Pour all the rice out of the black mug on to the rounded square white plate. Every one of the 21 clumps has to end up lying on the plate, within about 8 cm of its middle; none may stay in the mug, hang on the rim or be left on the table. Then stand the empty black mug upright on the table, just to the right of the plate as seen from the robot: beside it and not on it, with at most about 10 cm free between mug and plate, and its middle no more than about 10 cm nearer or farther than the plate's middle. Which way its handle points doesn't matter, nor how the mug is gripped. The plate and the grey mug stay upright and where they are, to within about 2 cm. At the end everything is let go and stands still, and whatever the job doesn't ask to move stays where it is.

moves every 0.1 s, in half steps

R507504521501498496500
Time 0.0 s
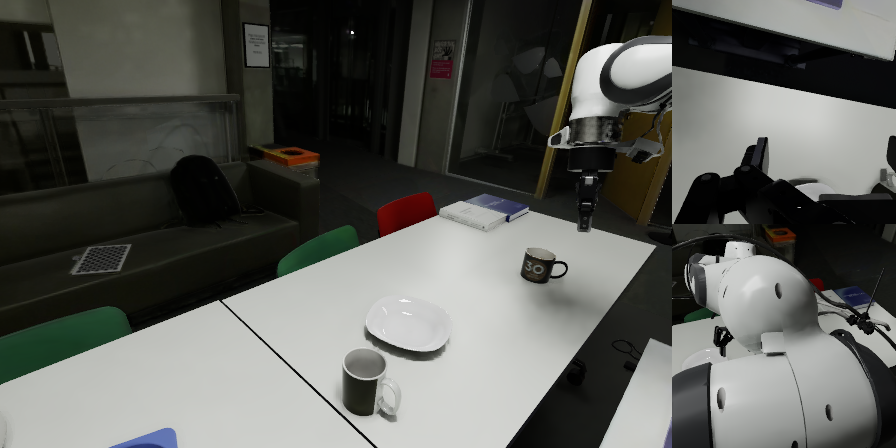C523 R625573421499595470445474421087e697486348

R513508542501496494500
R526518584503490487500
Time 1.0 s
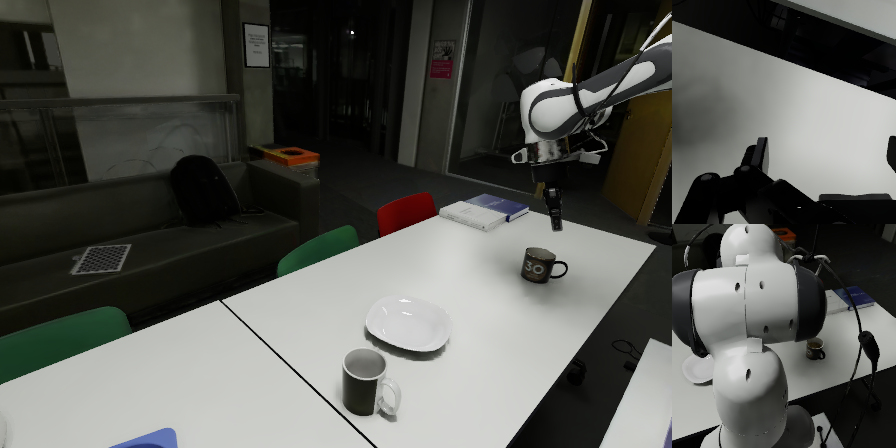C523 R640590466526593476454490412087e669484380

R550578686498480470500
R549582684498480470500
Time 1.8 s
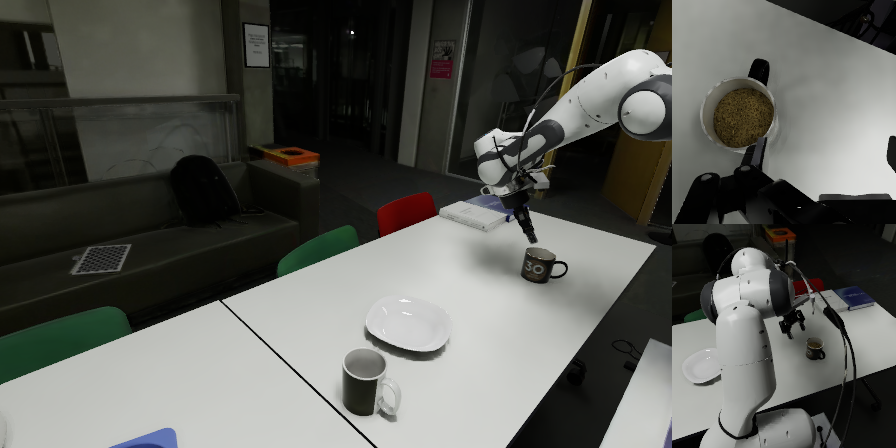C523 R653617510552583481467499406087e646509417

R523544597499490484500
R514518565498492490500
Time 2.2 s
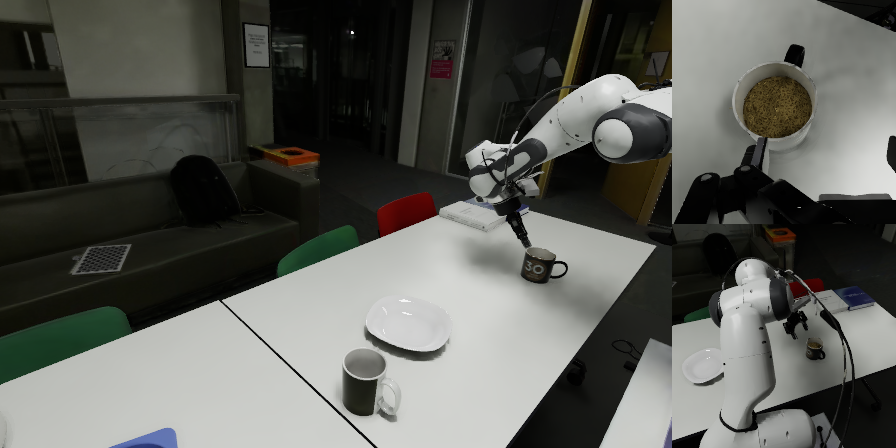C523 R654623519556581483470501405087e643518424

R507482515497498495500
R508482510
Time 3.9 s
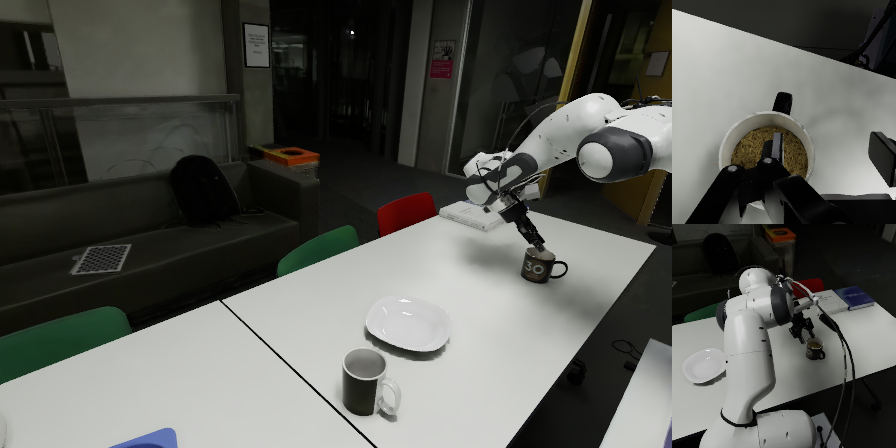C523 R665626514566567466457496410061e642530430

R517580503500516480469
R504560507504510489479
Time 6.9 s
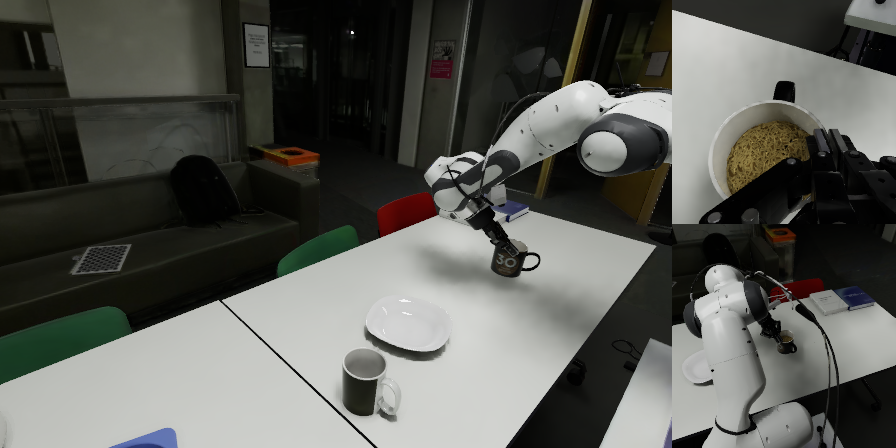C523 R631620493572565476466503406006e629520415

R397448381500476498494
R398448385498476500494
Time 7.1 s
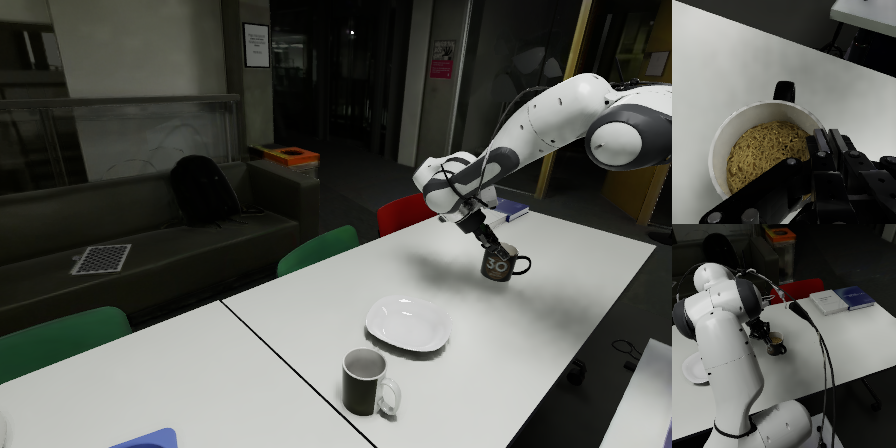C523 R621619485573565479471502404006e627517410

R396448387497476503494
R393452390495478505494
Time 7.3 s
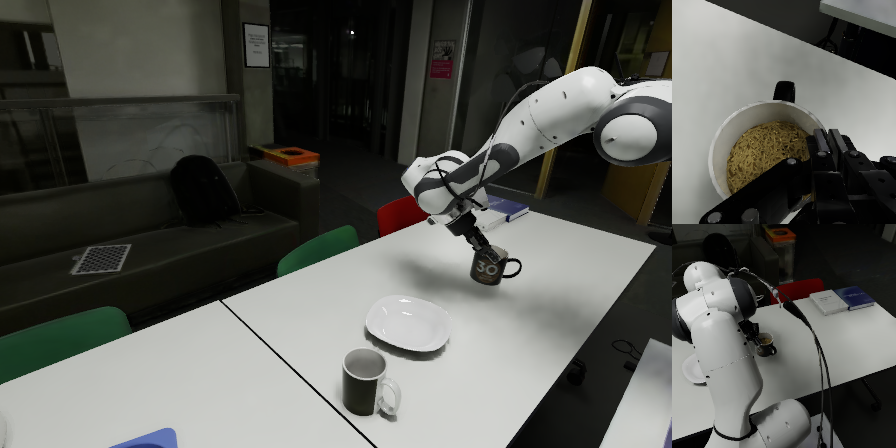C523 R611617477573567483477500403006e625515406

R390454388493478508494
R388460387492480510494
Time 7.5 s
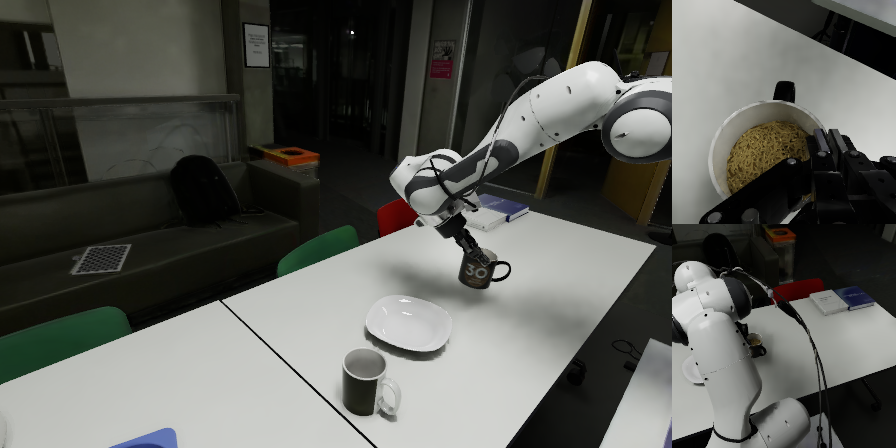C523 R601616470572568486483498402006e624513402

R386462387492482512494
R382464388490484512494
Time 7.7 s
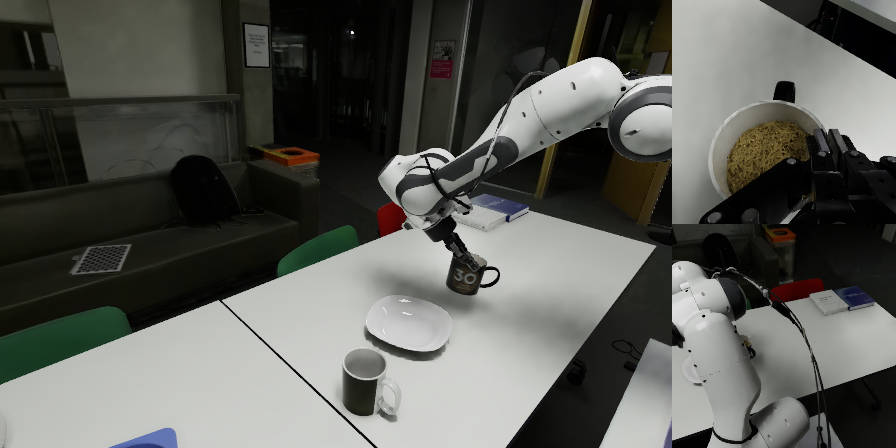C523 R591616462569571487488494401006e622513399

R379466393488486513494
R376466395488486513494
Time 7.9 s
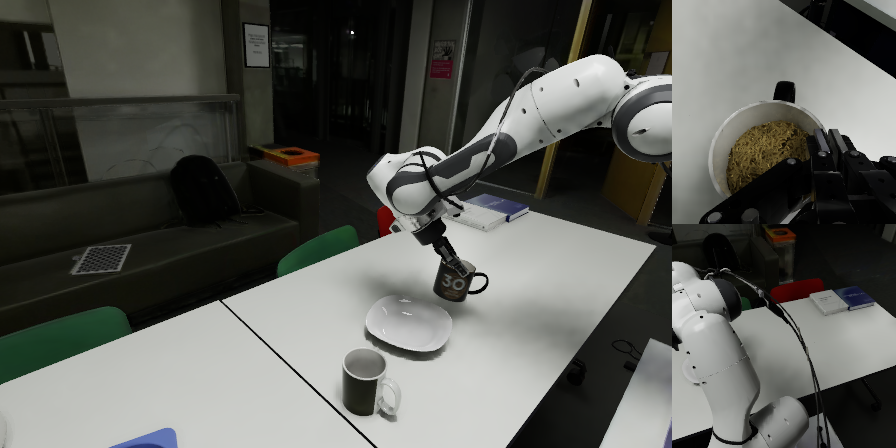C523 R581615453567574488492491401006e621512397

R373470400488486513494
R369476403486486513494
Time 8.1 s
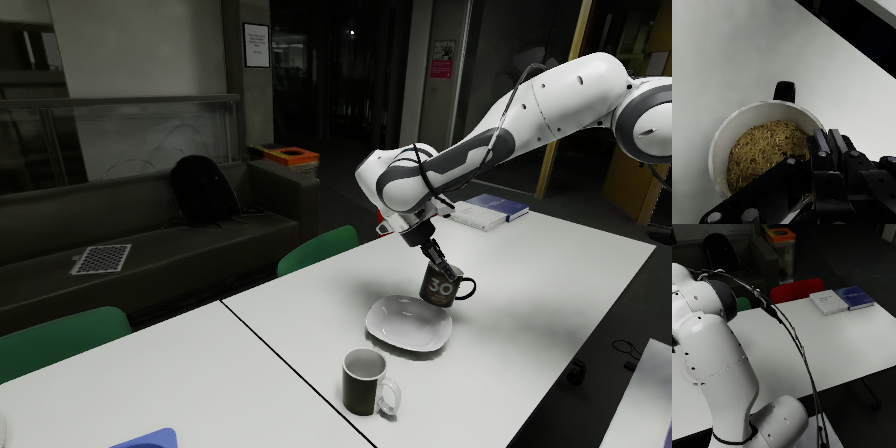C523 R571614446563576487496487401006e619513395

R366484406486488511494
R364490406486490511494
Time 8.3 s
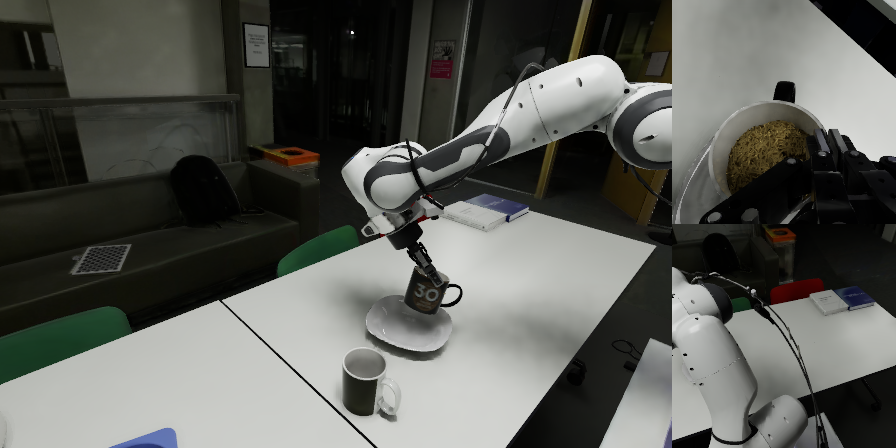C523 R561614438560579486500483401006e616516393

R362494409486490511494
R372494419486492511494
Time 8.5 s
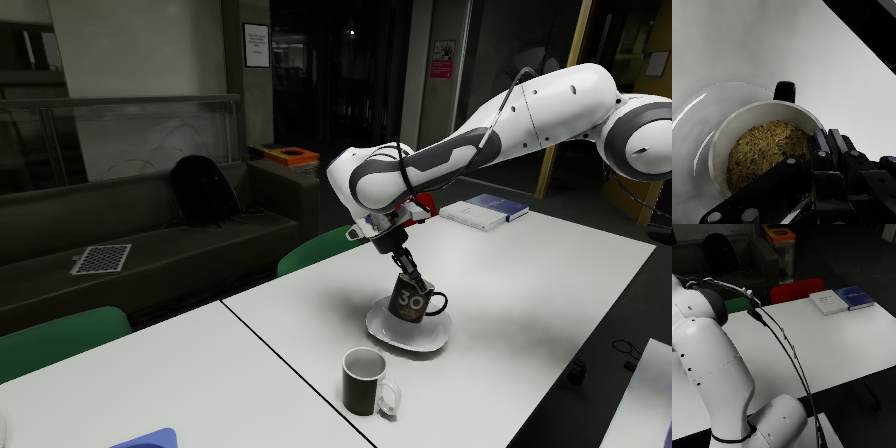C523 R551614431557580484503479402006e613520393

R384494426488494509494
R409492446491498506494
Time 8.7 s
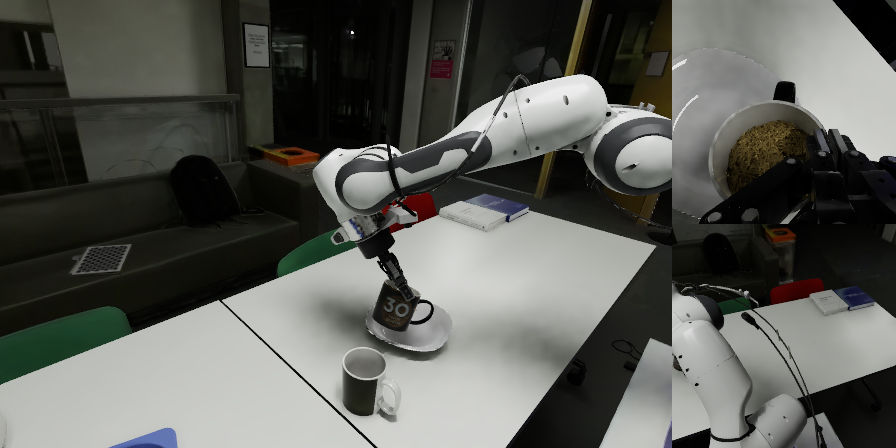C523 R543615425555582482505476403006e609525392

R431490462493498504495
R457488479
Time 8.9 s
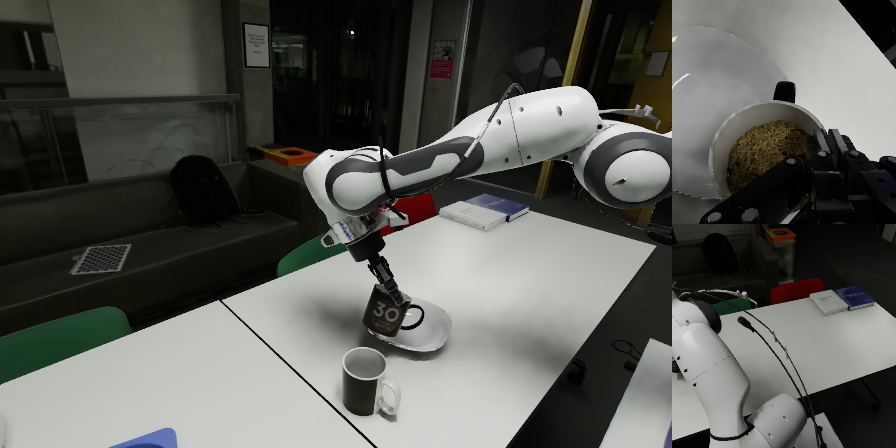C523 R538616422554582481506474404006e607530392

R477484488
R489482494
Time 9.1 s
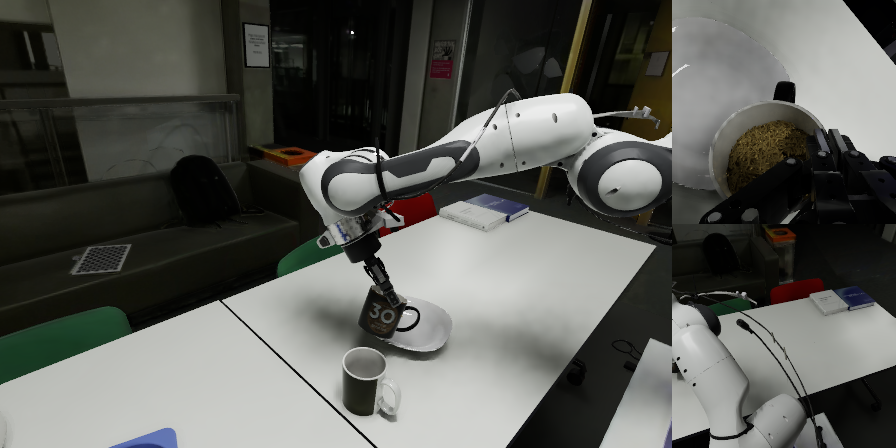C523 R536616422554582481506473404006e606532392

R495480495
R496478493
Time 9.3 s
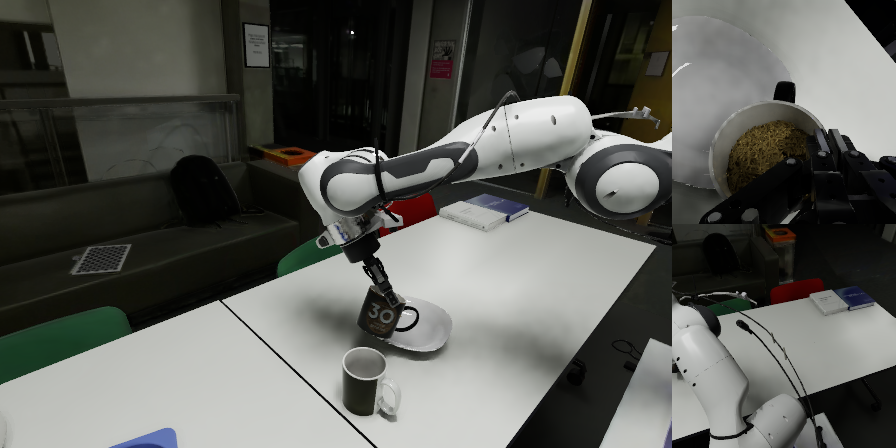C523 R536616422554582481506473404006e606533392

R498478492
R498482492
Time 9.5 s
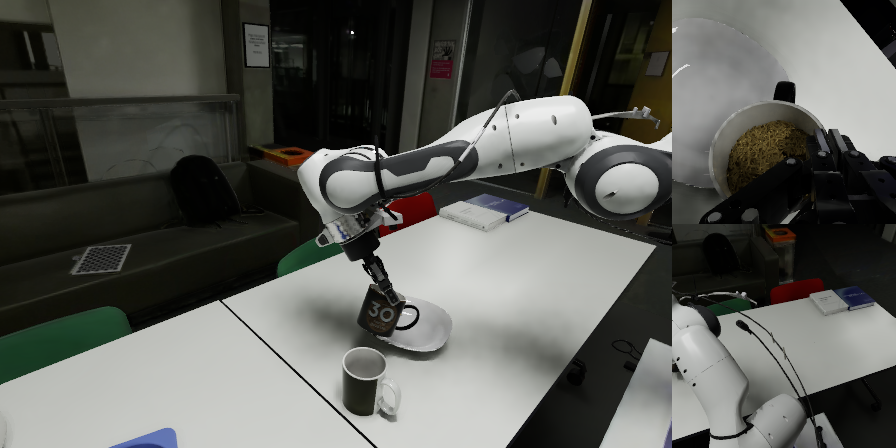C523 R536615421554582480506473404006e606533392

R499488494
R502496498
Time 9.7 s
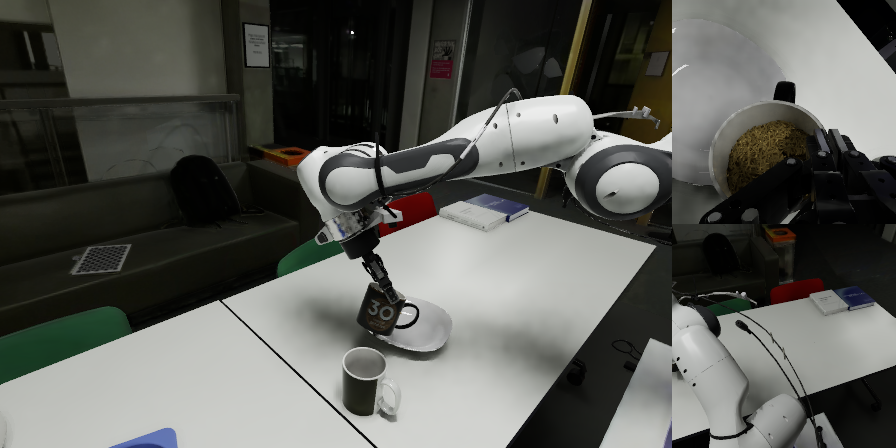C523 R535614421554582480506473404006e605533392

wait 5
R507498505490500510495
R510494508480500523495
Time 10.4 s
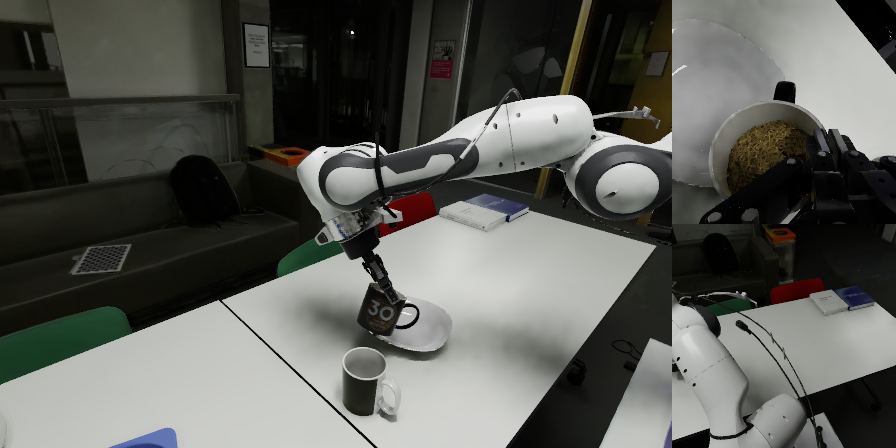C523 R535614421553582479506472404006e606533393

R519492514462500541495
R530484518446500554495
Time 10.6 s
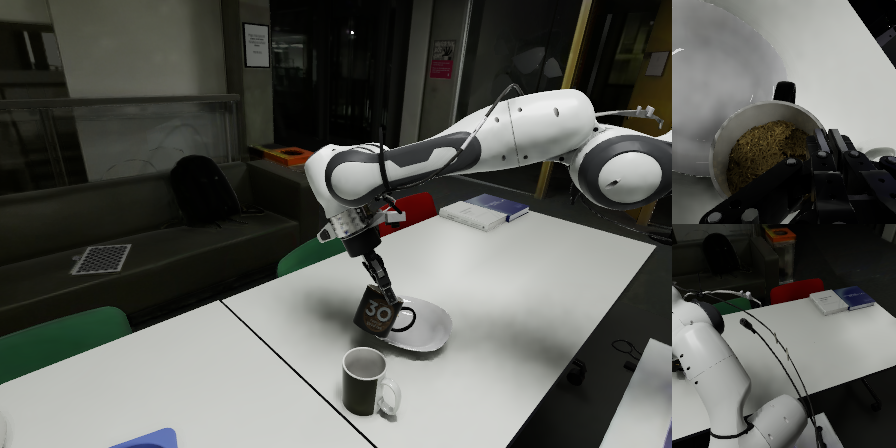C523 R535615422546584472508465407006e609529396

R543484521439500560495
R551490520438500564495
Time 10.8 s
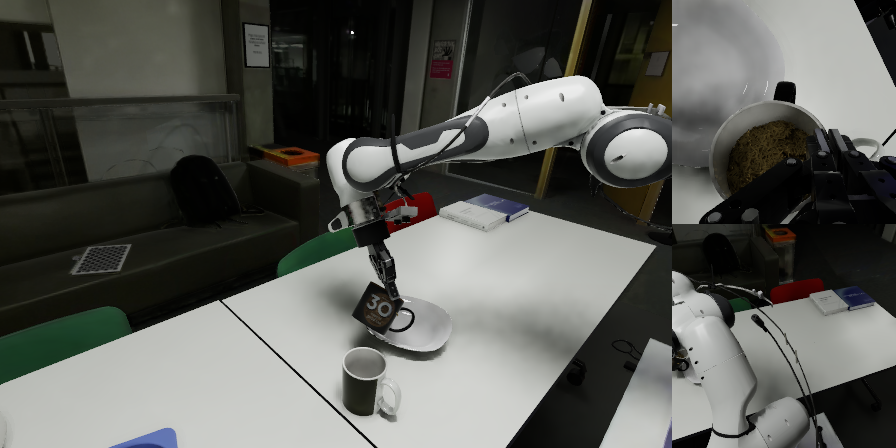C523 R537614425534584458513452413006e615524401

R548504512440498564495
R542518503442498563495
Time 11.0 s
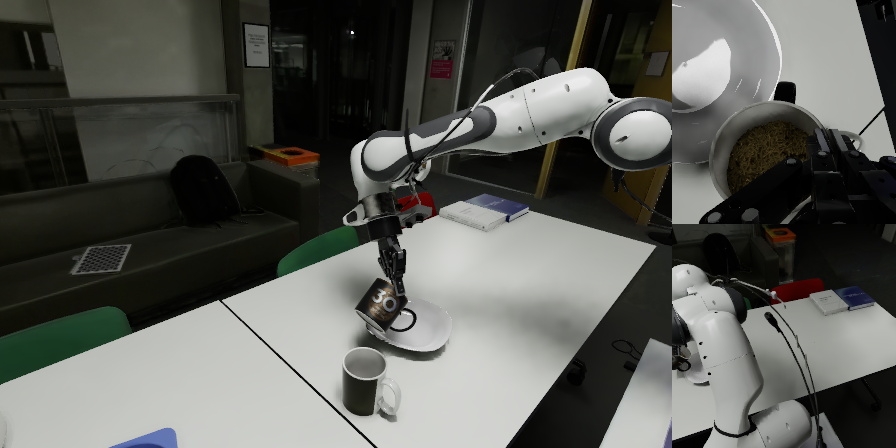C523 R540615428521581445521441422006e621520406

R533526499444496563495
R524530499447494560495
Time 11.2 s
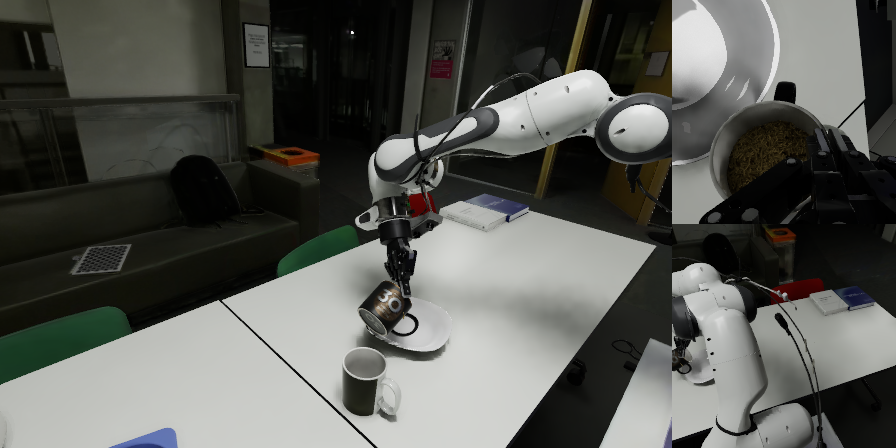C523 R543617429511574433530434431006e625519410

R516528501453494557495
R507528505458494552495
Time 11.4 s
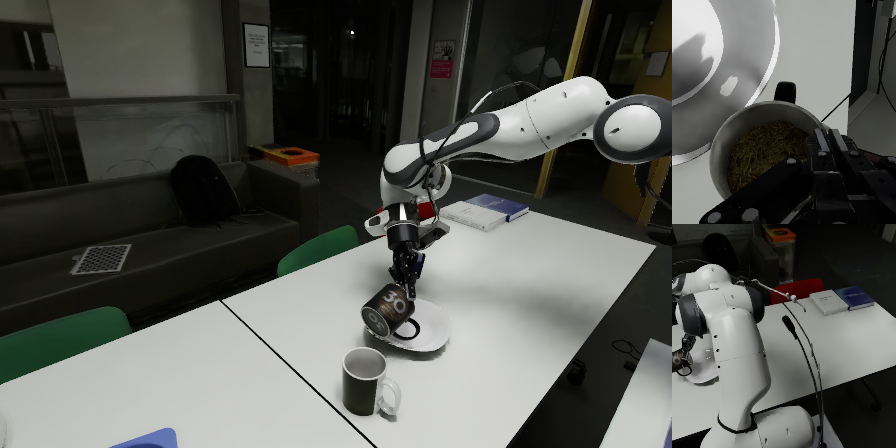C523 R546620429504567425539430440006e628521415

R503522505461494547495
R501514506464494542495
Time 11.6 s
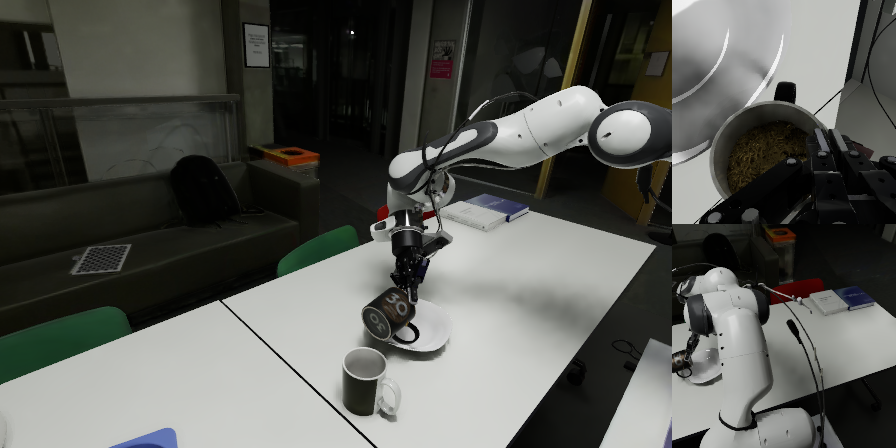C523 R547622430499560420546429446006e629524418

R499504506467494540495
R496498511471494537495
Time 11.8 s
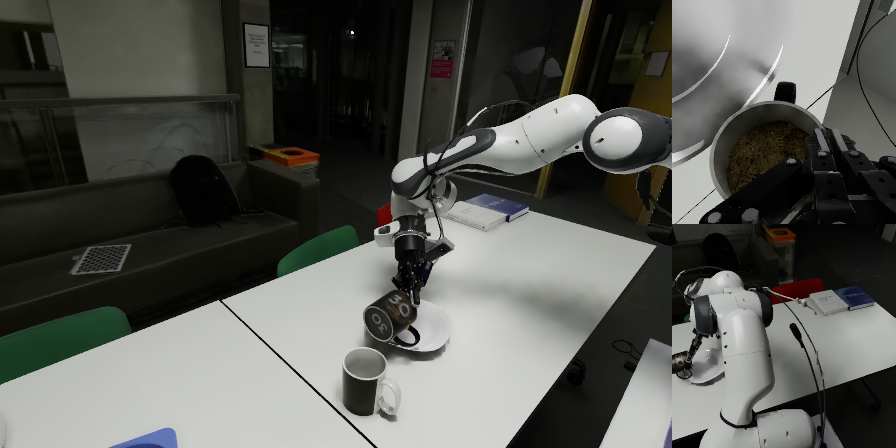C523 R548624430497554416551429452006e630527421

R495494513474496534495
R495494513474496532495
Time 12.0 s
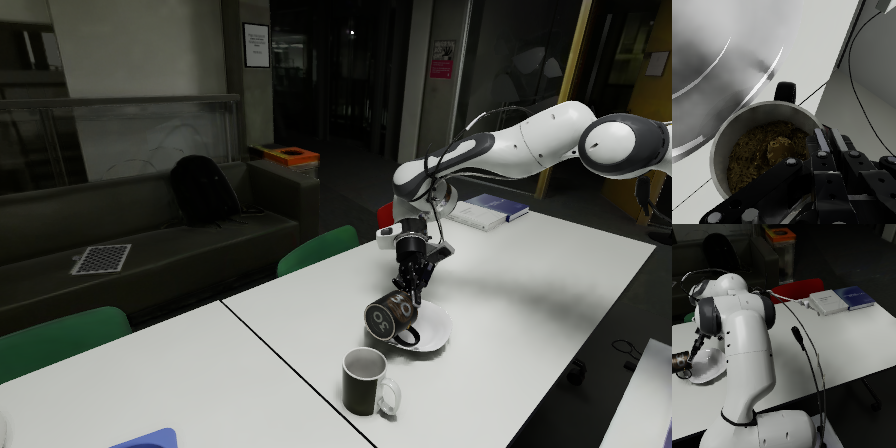C523 R549624431495549413556429457006e631530424

R495492513476498532495
R495492513476498532495
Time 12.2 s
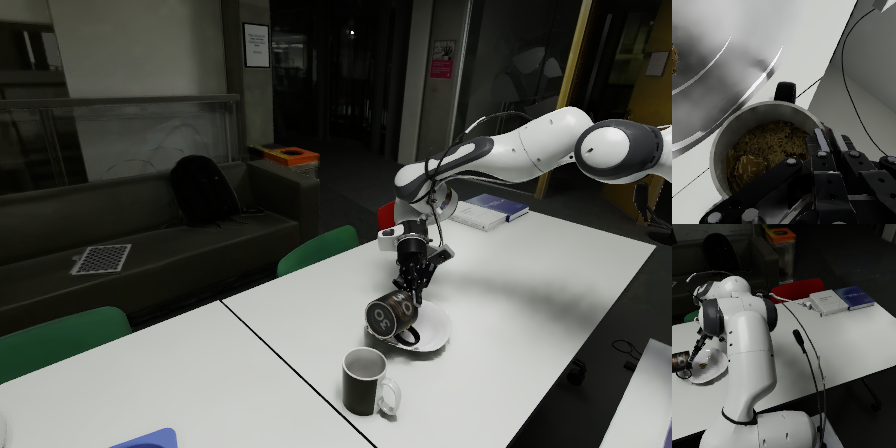C523 R549624431494545411560430461006e632533426

R495492513476500532495
R497492515476500530495
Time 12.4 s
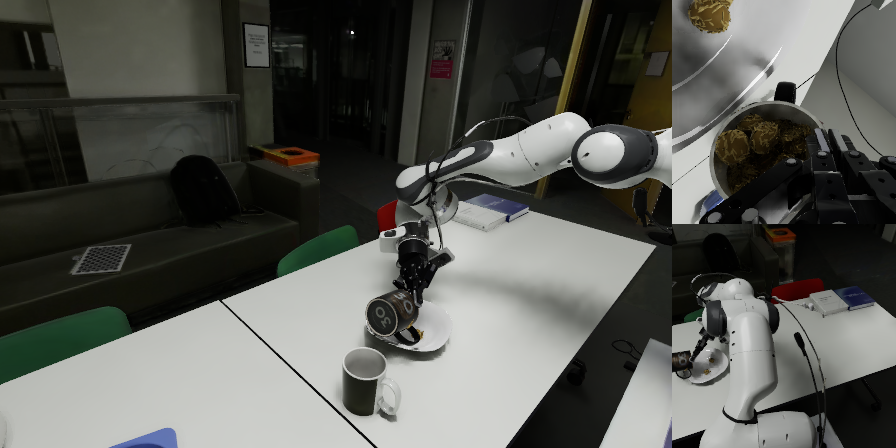C523 R550624432492540409563431464006e632536427

R497492515478500529495
R497492515478502529495
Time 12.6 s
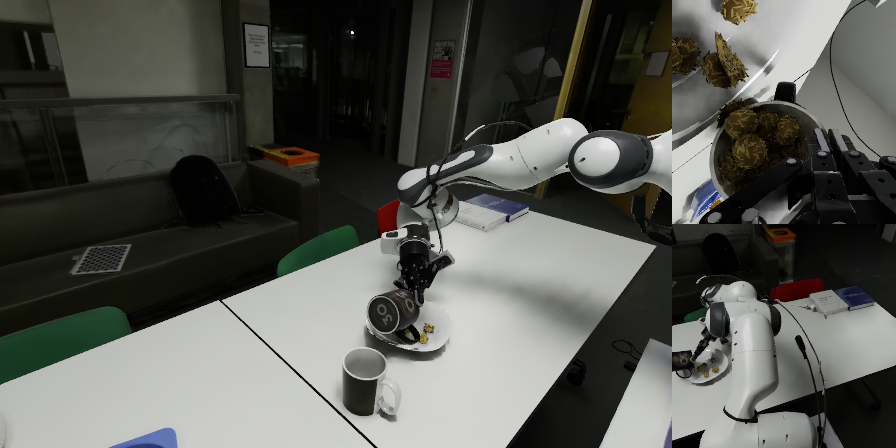C523 R551624433491536407566432468006e633539429

R497492515478502529495
R499492515476502530494
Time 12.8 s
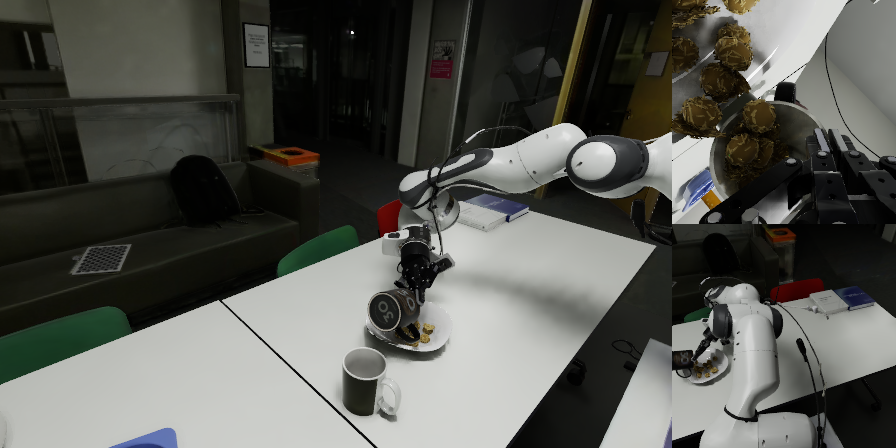C523 R551624433490531406569434471006e634542430

R499488516476502530494
R499484516476504530495
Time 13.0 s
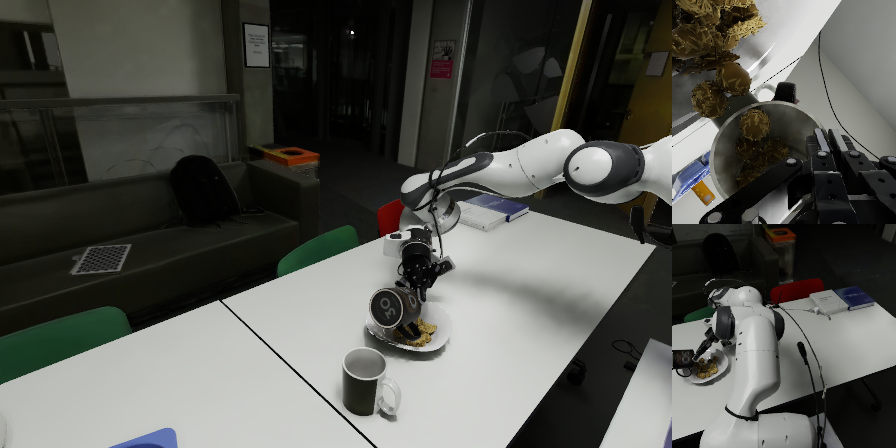C523 R552624434489526404572436474006e635545432

R500478518478504529495
R502474520478504529494
